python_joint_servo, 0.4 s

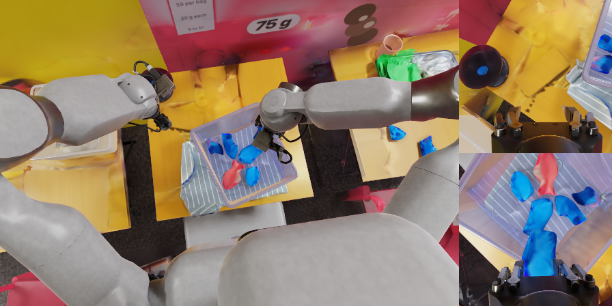R joints -132 -51 82 117 3 -21 -59, 394 -139 235, 15 -6 -99, 59 81 4, 42. L joints -70 -73 135 -105 -111 25 6, 487 200 247, 20 0 -98, -83 -54 -17, 68. Camera 127 26 1129, 23 -3 -97, -15 -99 0
right.servo_j([-2.297, -0.889, 1.429, 2.043, 0.050, -0.358, -1.033])
right.gripper.move(0.042)
left.servo_j([-1.230, -1.271, 2.354, -1.824, -1.935, 0.430, 0.106])
left.gripper.move(0.068)

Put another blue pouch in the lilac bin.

right.servo_j([-2.424, -1.029, 1.470, 1.906, 0.087, -0.427, -0.977])
right.gripper.move(0.029)
left.gripper.move(0.069)
